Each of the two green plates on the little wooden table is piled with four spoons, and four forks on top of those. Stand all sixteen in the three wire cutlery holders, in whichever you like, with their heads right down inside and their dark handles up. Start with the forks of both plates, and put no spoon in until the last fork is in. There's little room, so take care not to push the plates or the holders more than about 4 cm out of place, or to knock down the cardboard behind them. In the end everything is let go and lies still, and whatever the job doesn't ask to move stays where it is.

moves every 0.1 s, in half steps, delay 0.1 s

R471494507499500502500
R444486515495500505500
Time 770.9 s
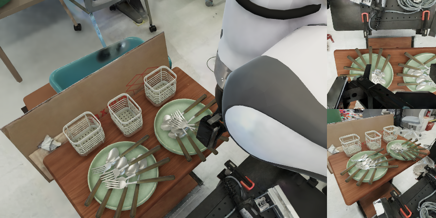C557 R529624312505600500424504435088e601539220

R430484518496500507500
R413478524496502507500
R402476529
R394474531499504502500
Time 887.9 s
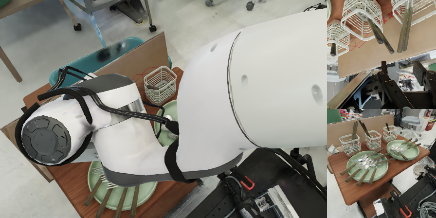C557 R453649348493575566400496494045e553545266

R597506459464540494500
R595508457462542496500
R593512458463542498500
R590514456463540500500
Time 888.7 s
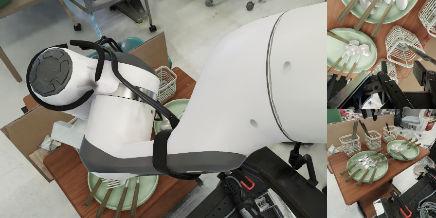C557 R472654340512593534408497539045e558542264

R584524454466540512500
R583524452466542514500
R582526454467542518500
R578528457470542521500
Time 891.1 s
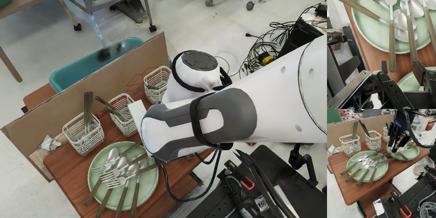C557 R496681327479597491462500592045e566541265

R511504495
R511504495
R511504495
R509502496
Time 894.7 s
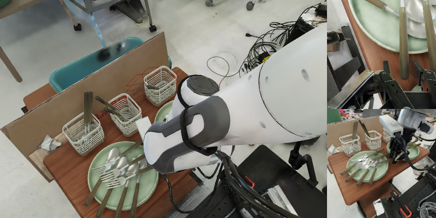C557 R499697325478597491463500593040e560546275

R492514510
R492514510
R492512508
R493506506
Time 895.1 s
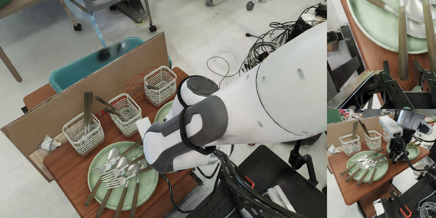C557 R499698326478597491462500593040e560547276

R495502503
hold
hold
R501496498
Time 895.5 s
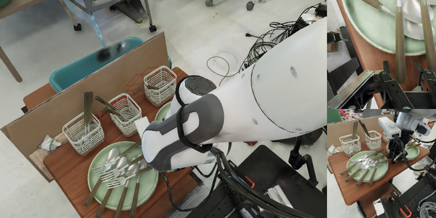C557 R498699326477597491462500593040e559548278

R503498497
R503498497
R503498497
R503498497
R503498497
R503498497
R503498497
R503498497
R503498497
R503498497
R503498497
R501496498
R502496500
R502496500
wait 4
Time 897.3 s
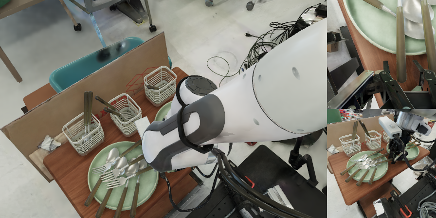C557 R498699326477597491462500593040e559547277

hold
hold
R500500500500500498461
R498500500500500498461
R500500500500500498464
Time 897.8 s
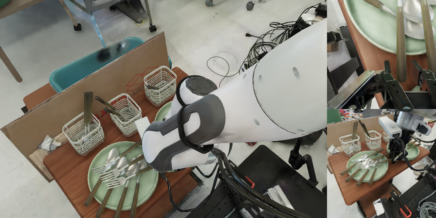C557 R498699326477597491462500593032e559547277

R500500500500500498474
R500498500500500498484
R498498500500500498486
R500476502500500498486
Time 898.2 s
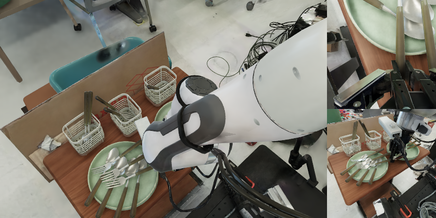C557 R498699326477597491462500593015e559547277

R502456501498500500486
R505420503500496498490
R507390504501492498490
R506384507506480488490
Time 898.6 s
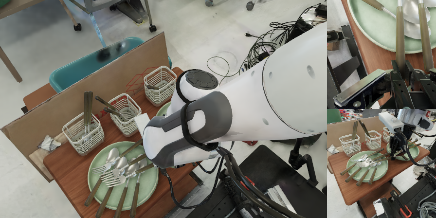C557 R499693327478597490460500592015e561545273

R503386505510472481490
R495400505514466474490
R485412508518464473490
R476422514520464473490
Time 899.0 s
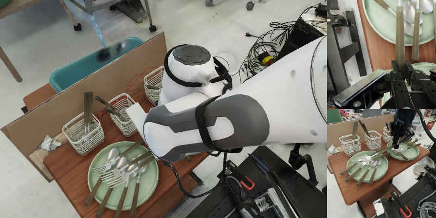C557 R500677328489599493446500584015e567539263

R469428517521464475490
R464430523523464474490
R458432524523462476490
R452434523524462478490
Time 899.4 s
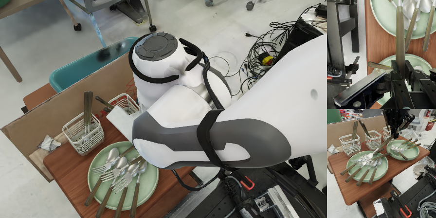C557 R497665330504600505430500571015e569538258

R448434522526462478490
R443436521526462480490
R441436522528462481490
R438438523529460483490
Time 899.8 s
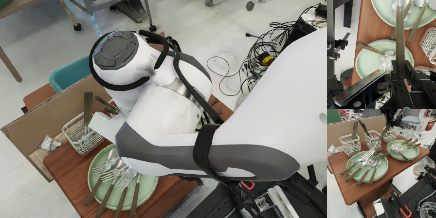C557 R492655333513597521417500555015e568538255

R437440521529460485490
R435442521529460485490
R435444521530460487490
R431446522530460489490
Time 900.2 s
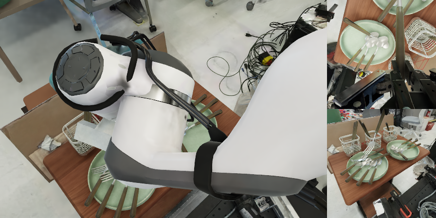C557 R485645337515591540407499537015e568537254

R429448521531460491490
R425452522531458493490
R421456521532458495490
R414462520533456499490
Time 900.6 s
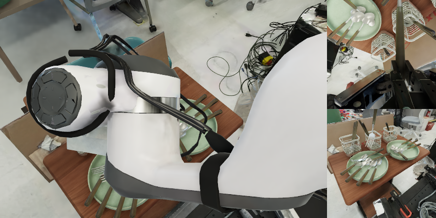C557 R478636342511581558402501518015e567537253

R410466521531456501490
R408474519530456503490
R406482520530456505490
R402494521528454506490
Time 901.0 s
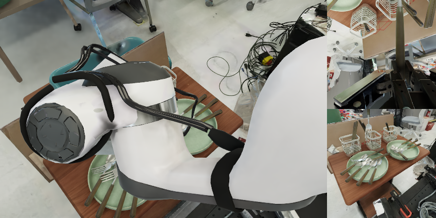C557 R468628347499568574400501497015e567537252

R398504522528454508490
R399516524527454508490
R397522526525456511490
R396528528521458512490
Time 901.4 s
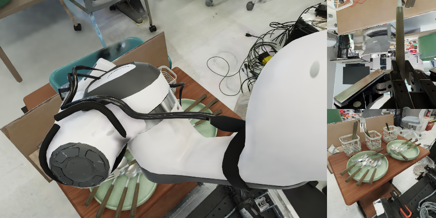C557 R457623350480551584403502476015e565538255

R399530526519460510490
R412532520512468509490
R424538516506476507490
R433540512499482506490
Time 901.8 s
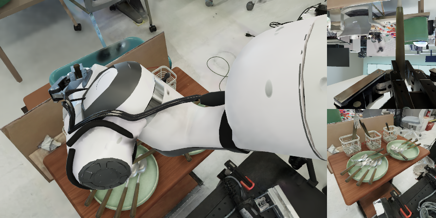C557 R447623355464537586408502461015e561540260

R440540508497486503490
R446538506497488503490
R455542502496490501490
R461546499494492501490
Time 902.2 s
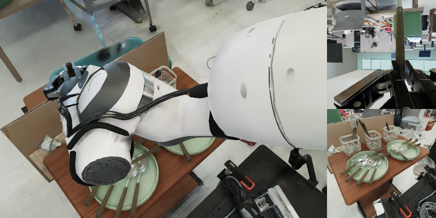C557 R442624357460533585410501457015e558542263

R466550496494494499490
R470548495494494499490
R472546494494494499490
R474540494494496499490
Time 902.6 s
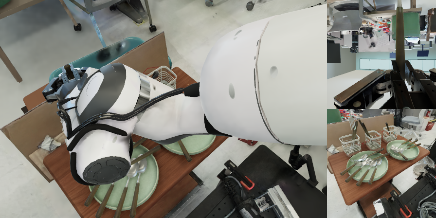C557 R441627358458533585410501456015e556543265

R476536493494496499490
R476532493496496499490
R478530493496496499490
R477530491496496499490
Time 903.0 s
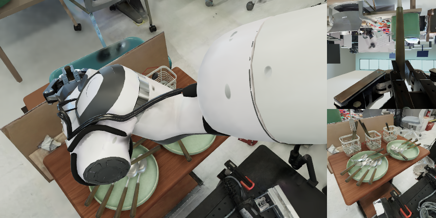C557 R441628358458534585410501456015e555544265

R477530491494496499490
R478528493496496499490
R482520494
R489510496
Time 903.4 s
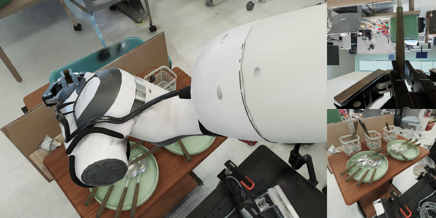C557 R439631357458535584411501455015e554545266

R496502499
hold
R501496498
R503496497
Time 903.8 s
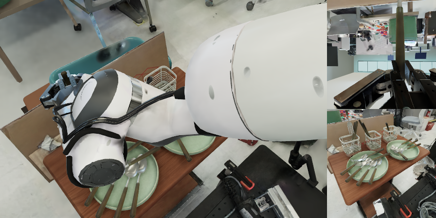C557 R437632357457535583411500454015e553546267

R503498497
R504498499
R504496499
R504496499
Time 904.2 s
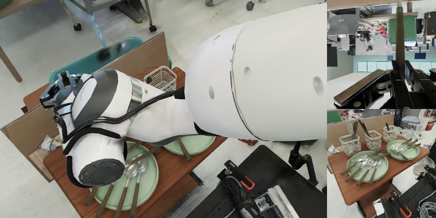C557 R437632357457535583411500454015e553546267

R504496501
R504496501
R504496501
R506498501
R506500501
R506502501
R506502501
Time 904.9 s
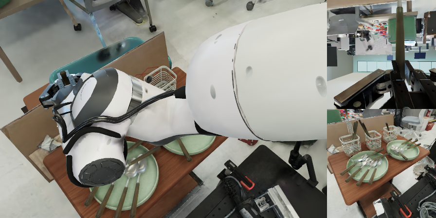C557 R437632357457535583411500454015e553545267

R504502499
R504502499
R503502497
R503502497
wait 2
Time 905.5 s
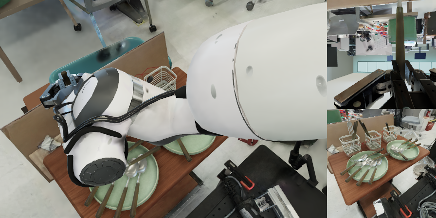C557 R438632357457536583411500454015e553545267

hold
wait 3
R492528502
R486558501
R484558502
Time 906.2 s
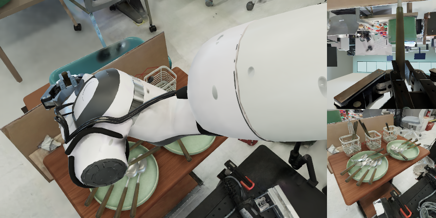C557 R438633356457536583412501453015e553546267

R488576501
R489580498
R489578496501502506490
R488572494501502506490
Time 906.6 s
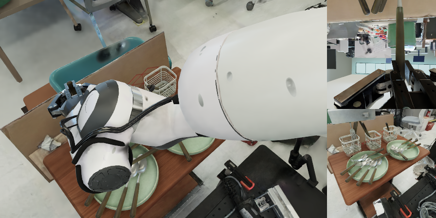C557 R439642356457537582412502453015e551548270

R488560494501502506490
R486548495501502506490
R487534497501502506490
R485530497501504506490
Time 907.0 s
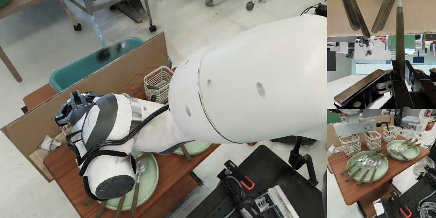C557 R439651356456537582412501453015e548550272

R485526499503504505490
R485528497
R485526497
R489524496
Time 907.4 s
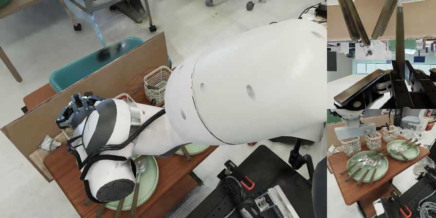C557 R439653355457536583412501453015e547551273

R491524496
R493520496
R491516496
R489514496
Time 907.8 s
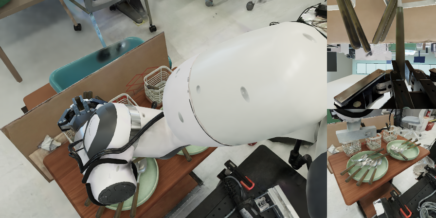C557 R440656355457536583412501453015e546552274

R487510497
R487510497
R487510499
R487510499
R487510499
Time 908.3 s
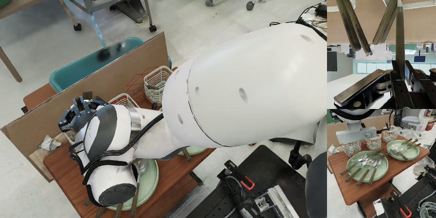C557 R440656355457536583411501454015e546552274

R490508500
R492502502
R493498504
R493496506
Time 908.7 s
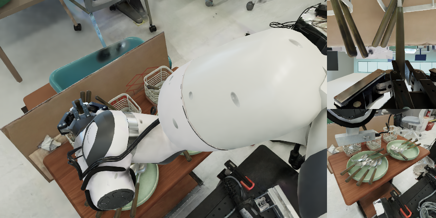C557 R439657354457535583411500454015e545553274

R495496505
R497500503
hold
hold
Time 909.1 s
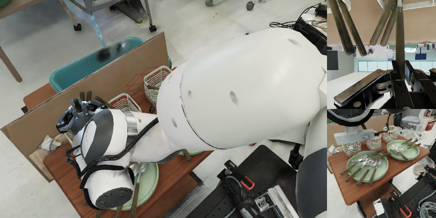C557 R438657355457534584411500454015e544553274

hold
hold
R502500500498498499516
R502500500498498499516
R501498498498498499516
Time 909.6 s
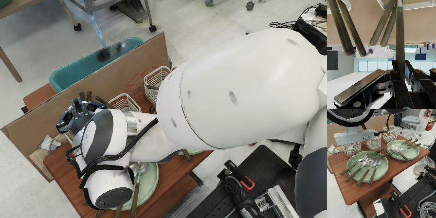C557 R438657355457534583411500454019e544553274

R503496497498500499507
R515470484
R524444470495502497500
R546432459484514491500
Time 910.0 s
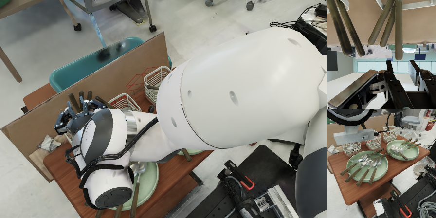C557 R438656354456535583411499454031e545553274

R567428452476526485500
R584442454470534484515
R589458457470538484515
R592478462468540485512
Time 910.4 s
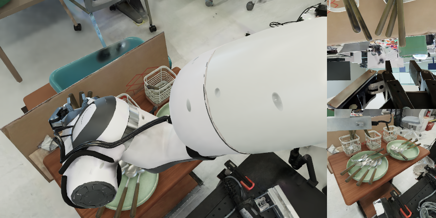C557 R443648351469546583406497466038e550548269

R593490468466542485500
R594496472466542487500
R596500473466544487500
R596504473467544489500
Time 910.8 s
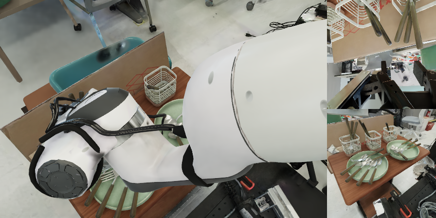C557 R452646347488562578401496488046e554544264

R596508473465544492500
R593512474464544496500
R589516475464544496500
R585518476465542498500
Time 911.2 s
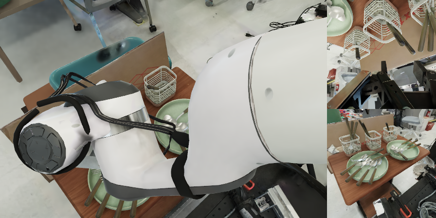C557 R463648345505575566401497511046e556543263

R580520475463542500500
R576524474464544504500
R574526475464544506500
R570528475465544508500
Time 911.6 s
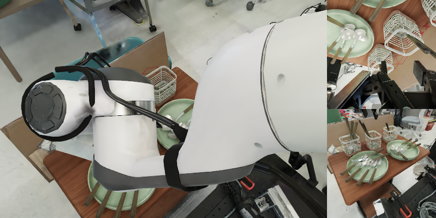C557 R472653343515586550406497533046e557543264

R570530473465544510500
R568532474466542512500
R567536472466542512500
R567542470467542516500
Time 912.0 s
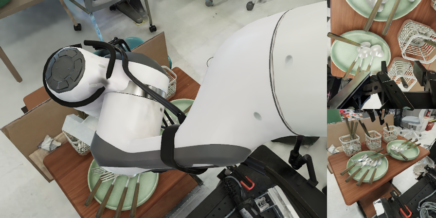C557 R479658342517593532416497554046e559543266

R565546471467542518500
R559548472470542521500
R555550473473542525500
R547554473473542527500
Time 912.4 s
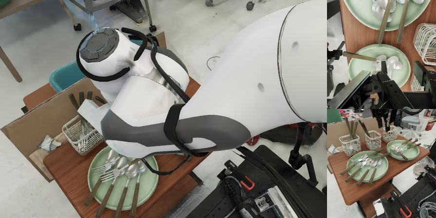C557 R487664340513598514431499572046e561543268

R541558472475542526500
R531542476482530519500
R524542478487522515500
R516540480490516511500
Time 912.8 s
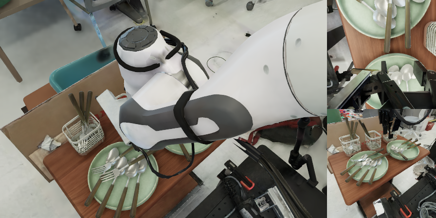C557 R491672339503600503446499584046e563543269

R512540479490512511500
R512536481492510508500
R512532483493508506500
R513528485495504503500
